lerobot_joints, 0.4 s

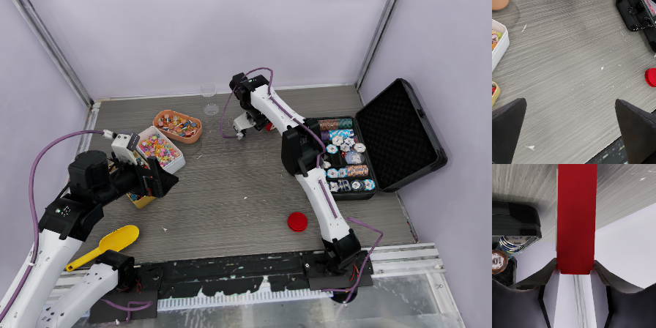R joints 25 146 140 -74 31 -95, 526 -183 107, 36 -39 -85, 86 50 13, 32. L joints -21 39 46 -33 15 -14, 209 168 241, 71 -56 -43, -45 -83 33, 91. Camera -194 -40 894, 54 -2 -84, -7 -100 -2
{"right_j1.pos": 25.5, "right_j2.pos": 145.5, "right_j3.pos": 140.1, "right_j4.pos": -74.4, "right_j5.pos": 31.0, "right_j6.pos": -95.2, "right_grip.pos": 35, "left_j1.pos": -21.4, "left_j2.pos": 38.6, "left_j3.pos": 45.7, "left_j4.pos": -33.4, "left_j5.pos": 15.0, "left_j6.pos": -14.3, "left_grip.pos": 100}

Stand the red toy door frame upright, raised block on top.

{"right_j1.pos": 26.6, "right_j2.pos": 145.6, "right_j3.pos": 135.7, "right_j4.pos": -72.3, "right_j5.pos": 41.3, "right_j6.pos": -103.6, "right_grip.pos": 0, "left_j1.pos": -21.4, "left_j2.pos": 38.6, "left_j3.pos": 45.7, "left_j4.pos": -33.4, "left_j5.pos": 15.0, "left_j6.pos": -14.3, "left_grip.pos": 100}
